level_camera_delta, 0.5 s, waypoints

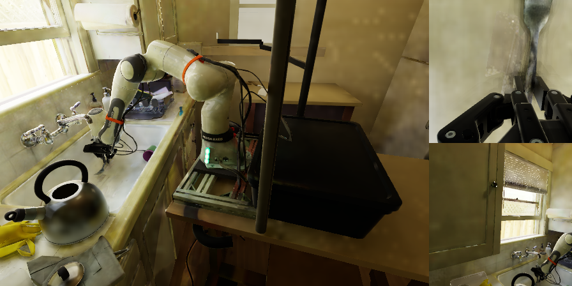R -642 757 1076, -14 98 14, -99 -13 -6, 16. Camera 600, 0 51 86, 100 0 0

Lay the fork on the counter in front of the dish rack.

R608349513499500504485
